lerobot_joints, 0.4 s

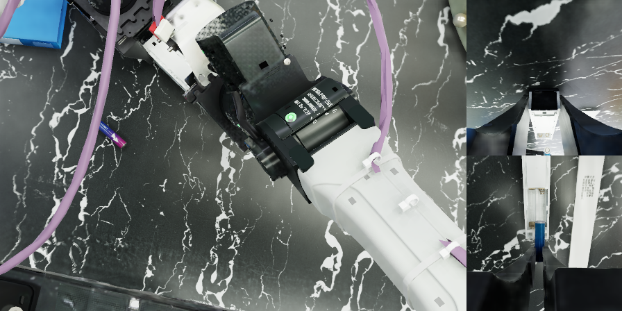R joints 47 108 78 -31 -6 -9, 287 19 65, 25 41 -88, 85 -53 0, 9. L joints -17 124 91 -59 6 -73, 359 143 15, -5 -11 -99, 85 -53 1, 28. Camera 143 -9 767, 13 3 -99, 22 -98 0
{"right_j1.pos": 47.1, "right_j2.pos": 108.5, "right_j3.pos": 77.8, "right_j4.pos": -31.4, "right_j5.pos": -5.7, "right_j6.pos": -9.0, "right_grip.pos": 10, "left_j1.pos": -16.7, "left_j2.pos": 124.1, "left_j3.pos": 91.2, "left_j4.pos": -58.9, "left_j5.pos": 6.4, "left_j6.pos": -73.4, "left_grip.pos": 31}

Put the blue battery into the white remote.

{"right_j1.pos": 47.2, "right_j2.pos": 111.7, "right_j3.pos": 80.6, "right_j4.pos": -30.9, "right_j5.pos": -5.7, "right_j6.pos": -8.9, "right_grip.pos": 0, "left_j1.pos": -16.8, "left_j2.pos": 125.8, "left_j3.pos": 90.2, "left_j4.pos": -58.2, "left_j5.pos": 4.4, "left_j6.pos": -73.5, "left_grip.pos": 26}
